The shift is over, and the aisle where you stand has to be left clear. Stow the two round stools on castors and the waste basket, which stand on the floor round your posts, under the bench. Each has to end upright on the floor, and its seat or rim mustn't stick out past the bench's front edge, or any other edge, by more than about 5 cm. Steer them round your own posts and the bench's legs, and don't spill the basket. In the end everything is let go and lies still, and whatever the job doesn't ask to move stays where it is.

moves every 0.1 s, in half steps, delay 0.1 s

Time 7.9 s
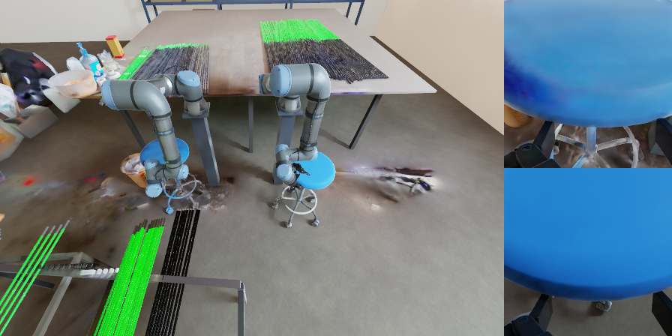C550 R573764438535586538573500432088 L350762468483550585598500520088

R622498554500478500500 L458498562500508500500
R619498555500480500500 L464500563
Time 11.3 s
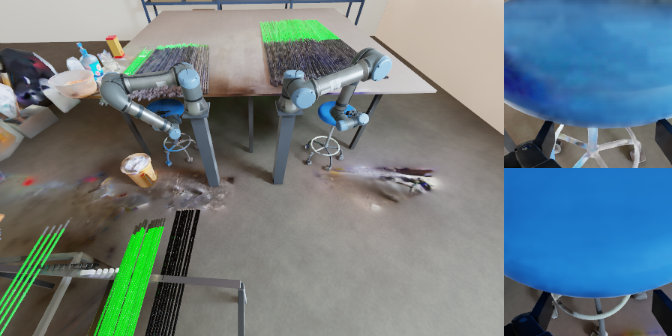C550 R687764584501573568600500499088 L315762606477550583596500526088

R509500553504498500500 L493500572500492500500
R508500545 L496500564500492500500
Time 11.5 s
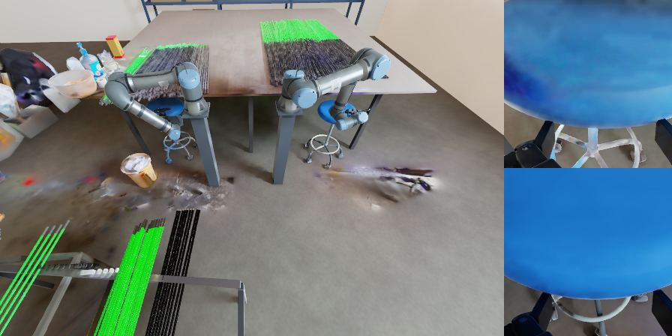C550 R687764589500573569600500500088 L315761613475550583596500529088

R505500531504498500500 L497502550500492500500
R504500522 L500502542500492500500
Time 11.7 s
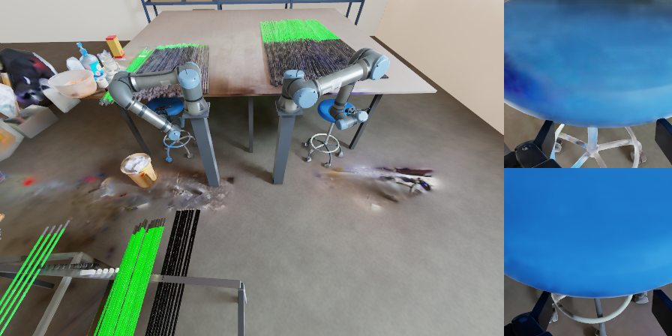C550 R688764592500572570600500500088 L314761618473550582595500531088

R503500512 L501502528
R501500506 L500500520
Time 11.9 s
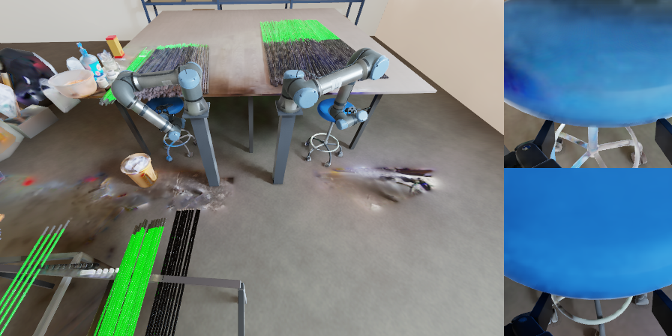C550 R688764594500571570600500500088 L314762621471550582594500533088

L499500510
L500500504
